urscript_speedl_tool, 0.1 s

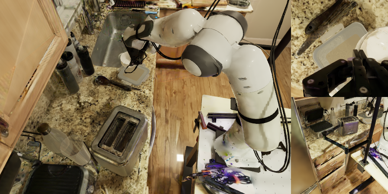R -85 804 810, -40 92 4, -40 -21 89, 5. Camera 934, 0 82 57, 100 0 0

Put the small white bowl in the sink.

speedl(in_tool([-0.080, 0.244, 0.041, -0.37, -0.16, 0.67]), a=5)
rq_move(255)
